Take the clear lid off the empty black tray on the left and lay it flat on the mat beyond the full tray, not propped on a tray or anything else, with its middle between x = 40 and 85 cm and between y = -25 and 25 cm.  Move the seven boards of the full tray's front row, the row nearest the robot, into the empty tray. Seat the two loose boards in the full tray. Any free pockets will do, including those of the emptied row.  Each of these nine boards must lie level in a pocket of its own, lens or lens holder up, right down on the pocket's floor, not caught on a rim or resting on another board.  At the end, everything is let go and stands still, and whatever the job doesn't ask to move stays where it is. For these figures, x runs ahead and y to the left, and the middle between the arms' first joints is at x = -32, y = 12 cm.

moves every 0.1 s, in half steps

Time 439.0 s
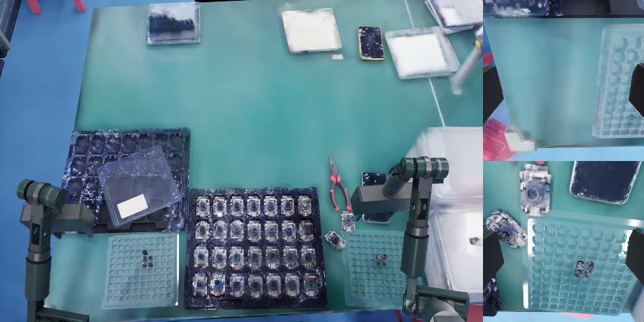C563 R592781353500600499600500508080e605763291 L385781339500600498600500504080e382765277

L502504506502498500500e500502498
R498504496 L507508524510492499500e504504492
R498504496 L512516543520484497500e509510484
R500502496 L517524559526478493500e511514477
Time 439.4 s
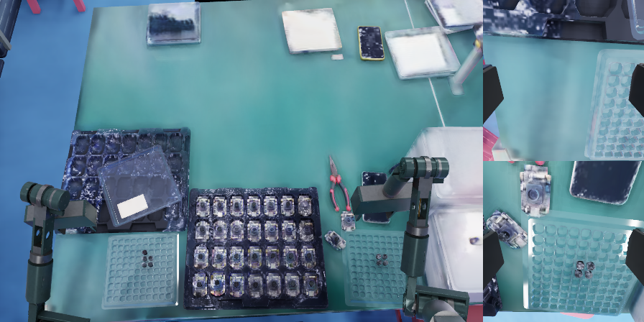C563 R592780353500600499600500508080e605763291 L387785346502600508599498512080e383766275

L518526571531476492500e514516473
L516522577535472492500e514516471
L516518579537472490500e514518467
L514512577537474490500e516516467
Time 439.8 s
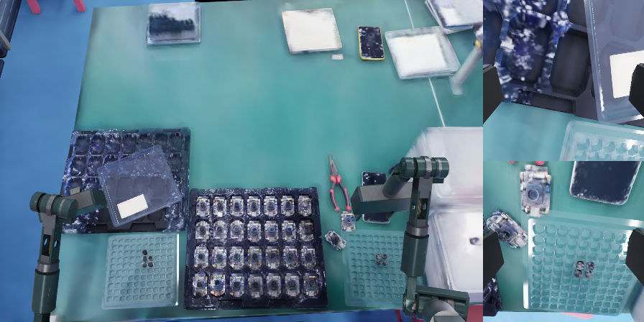C563 R592781353500600499600500508080e605763291 L390790364504594535594485530080e385769268

L510506571535474490500e516514467
L509498563533478488500e514512469
L507494548529482490500e512510473
L504494534520486493500e509508480
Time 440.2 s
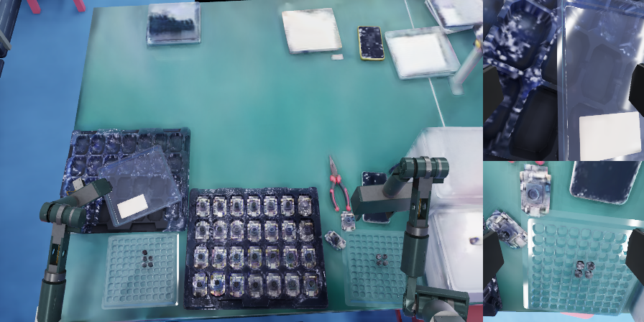C563 R592781353500600499600500508080e605763291 L392790376504583555587470539080e388772262

L501494518510494497500e507504490
L500494508e504502496
L500494502
L500494502
L500494502
L500494502
L498494502
L498496502
hold
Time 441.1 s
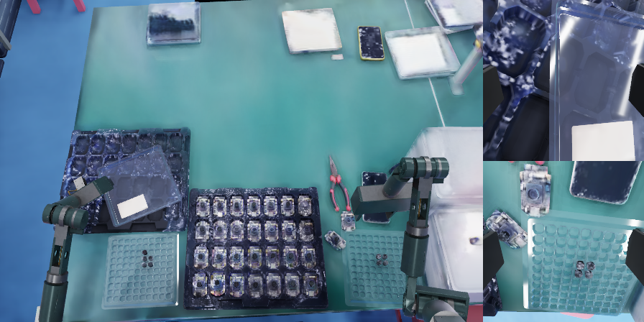C563 R592781353500600499600500508080e605763291 L392790378504582558586468539080e388772261

L500510500502500500460
L498522498502500502460
L498522496500500502467
L502522498500500500477
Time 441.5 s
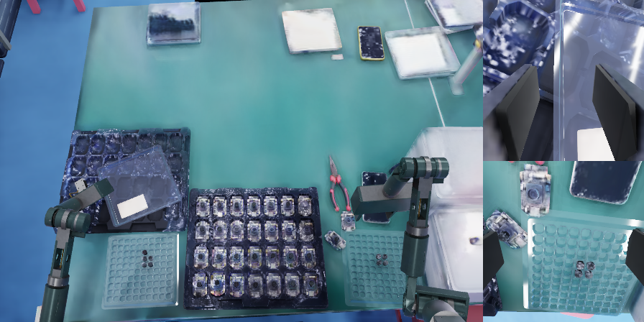C563 R592781353500600499600500508080e605763291 L392793378503581559586468539030e389773259

L504524500500498500489
L502526500
L498524498
L500524498
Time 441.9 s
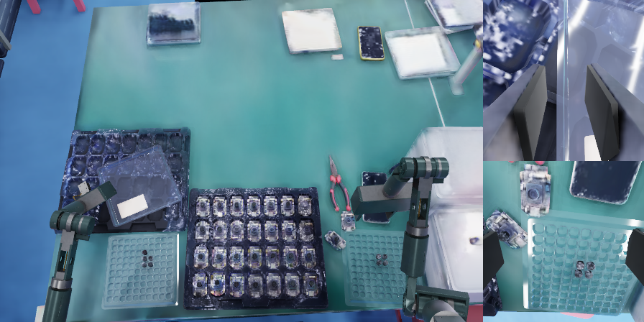C563 R592781353500600499600500508080e605763291 L392798378502581559586469539024e389774256

L504524500
L504514500
L502508500
L500506502
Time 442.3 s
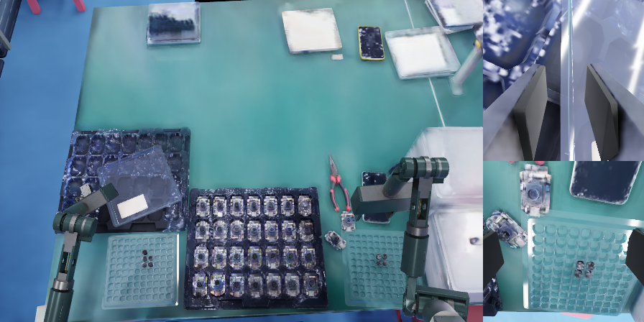C563 R592781353500600499600500508080e605763291 L393801378502581559586469540023e390774255

L500504500500500502477
L500500500500500502477
L500500500500500500494
L500500500500500500494
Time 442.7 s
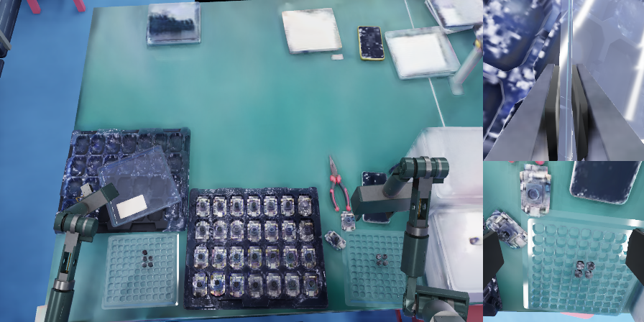C563 R592781353500600499600500508080e605763291 L393801378502580559587469539007e390774255

L500500500500500500494
L500488502
L500476502
L500476502502500498494
L502474502
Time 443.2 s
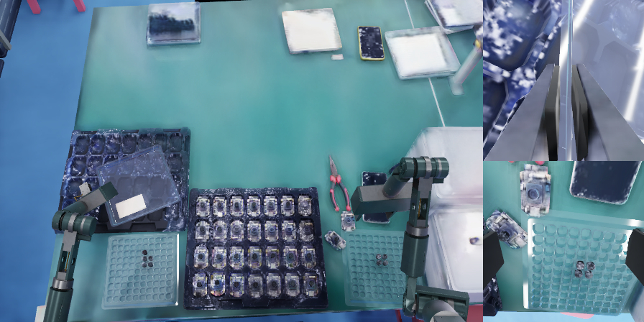C563 R592781353500600499600500508080e605763291 L393798378502581559586469540006e390774257

L500474500
L500482502
L502482500
L502474500
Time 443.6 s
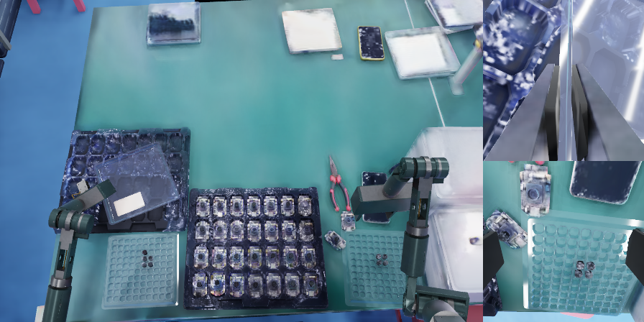C563 R592781353500600499600500508080e605763291 L393794378502581559586469540006e390773258

L500480502
L500494500
hold
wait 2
L510500507500502500494e500498508
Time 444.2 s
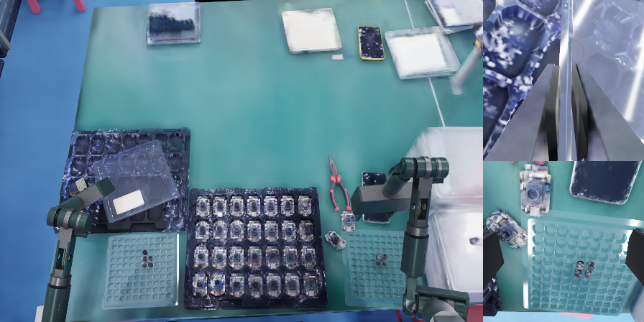C563 R592781353500600499600500508080e605763291 L393792378502580559586469539006e390773260

L533502524500506498494e501494520
L566504544500510494494e504488538
L597502561500512492494e509482555
L620502571500516492494e510476569
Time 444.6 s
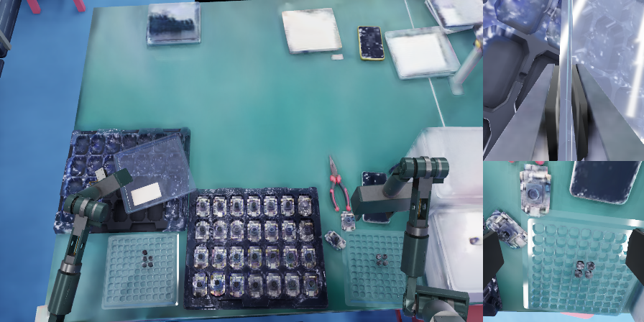C563 R592781353500600499600500508080e605763291 L409793388510580559588465533006e391770269

L636500574500518492494e512468575
L648500574500518492494e515460583
L648498570500520494494e517450587
L637500564500518500494e517442589
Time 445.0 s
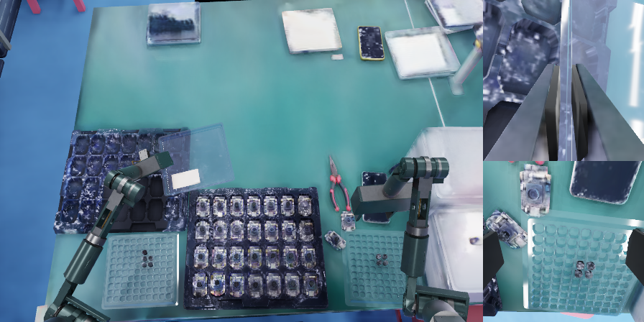C563 R592781353500600499600500508080e605763291 L440794403523579556589460521006e394761286

L621504555498514502494e519436585
L605500552500512504495e521430583
L579500550500508508494e520428575
L551500547501504510495e518428565
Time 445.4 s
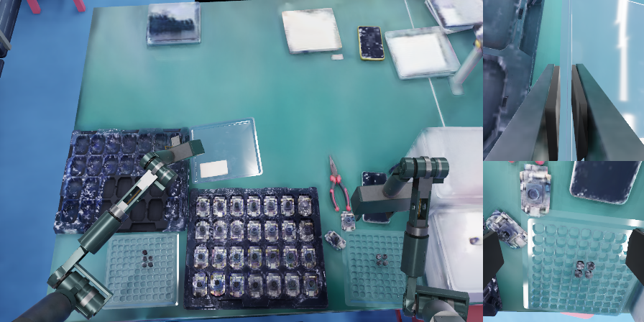C563 R592781353500600499600500508080e605763291 L461795414524581554592463515006e398747302

L529496548503500510495e517432555
L516494545504498508495e518438545
L502494538502498508495e514448535
L496490528502498506495e511462525
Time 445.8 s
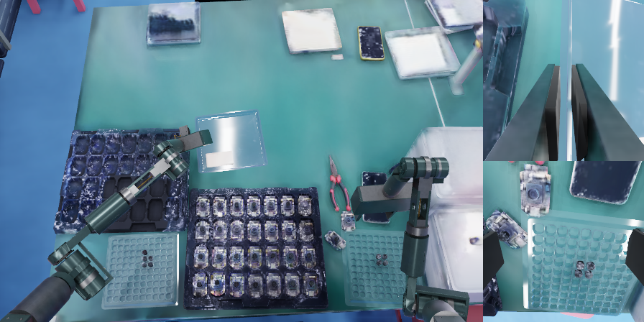C563 R592781353500600499600500508080e605763291 L463794423519581555594468515006e401735311

L497492518e505478512
L498498508e502492504
hold
hold
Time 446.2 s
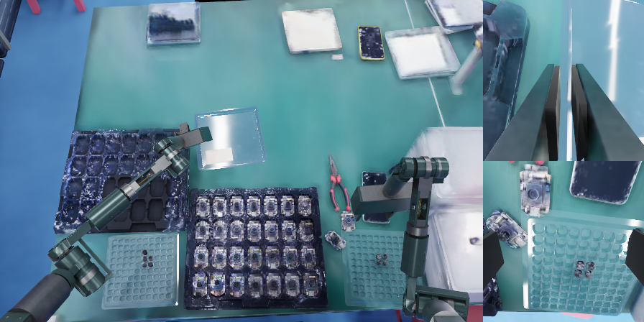C563 R592781353500600499600500508080e605763291 L463794424518581556594469515006e402733313

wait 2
L502512498
L504524498
L502522498
L504520496
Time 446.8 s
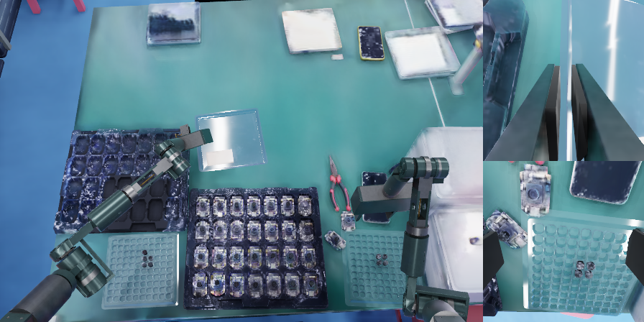C563 R592781353500600499600500508080e605763291 L463797424518581556594468515006e403733312

L506522498
L504524498
L500526498
L500526500
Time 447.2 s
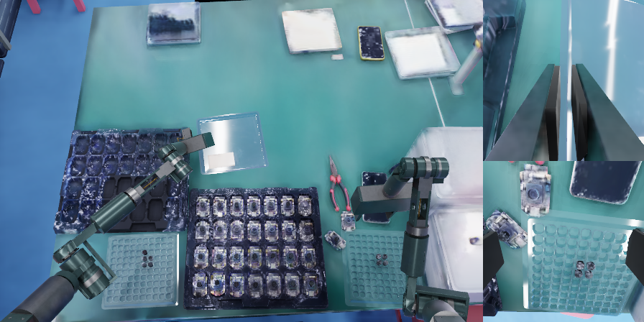C563 R592781353500600499600500508080e605763291 L464802424518581556594468515006e404734312

L500524500
L500514500
L500508498
L500506498
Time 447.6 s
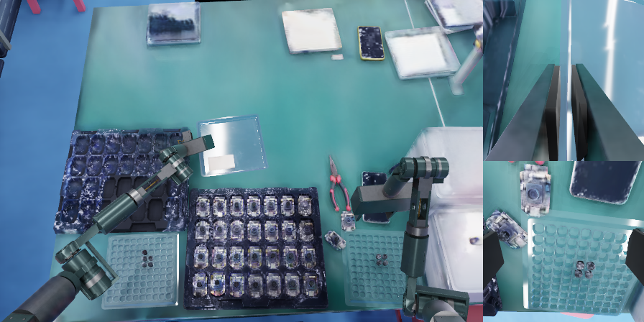C563 R592781353500600499600500508080e605763291 L464805424518581556594468516006e406734311

L500504500502500500517
L500502500502500500517
L498502500500500500506
hold
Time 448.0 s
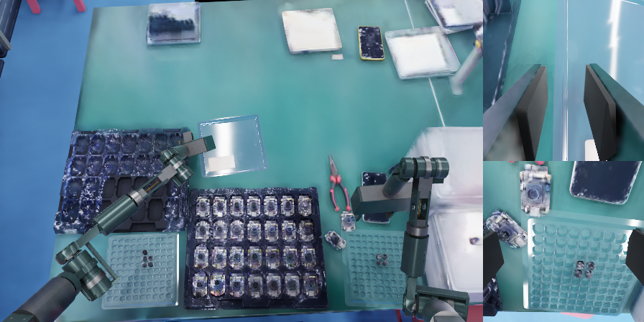C563 R592781353500600499600500508080e605763291 L465806424518580557594468515022e405735311

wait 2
L498488500
L496476502
L496478504
L498476502500500500509
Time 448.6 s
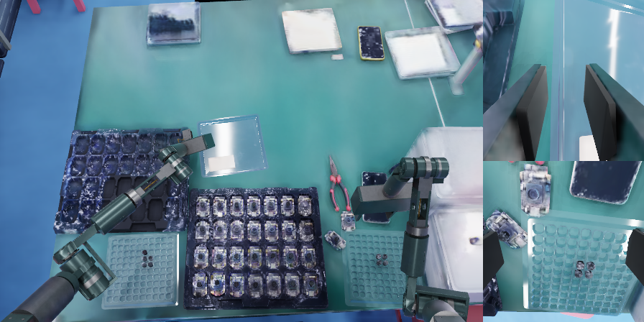C563 R592781353500600499600500508080e605763291 L465802424519580557594468515025e404735311

L498474500500500500509
L500480502
L500482502
L500476500
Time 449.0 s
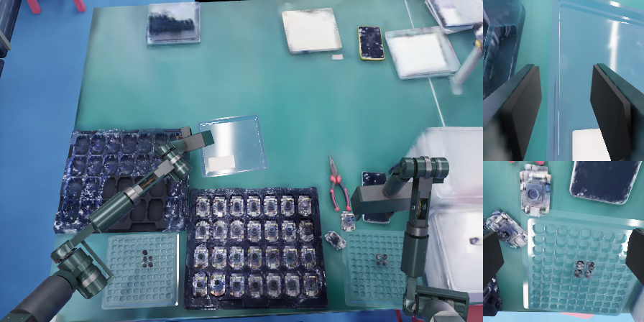C563 R592781353500600499600500508080e605763291 L464797424518580557594468515031e403734312

L500480502
L498494502
hold
hold
